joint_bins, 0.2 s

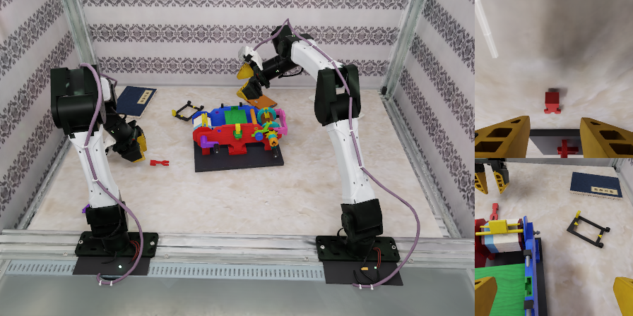R joints 19 136 132 -57 -54 -58, 470 -2 185, 1 85 -52, 100 1 3, 88. L joints 12 101 63 -55 28 -81, 297 293 49, 5 -45 -89, 100 9 1, 35. Camera -534 -14 820, 73 2 -69, 2 -100 0

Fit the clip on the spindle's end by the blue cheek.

128 128 128 128 128 128 240 128 128 127 130 128 127 100
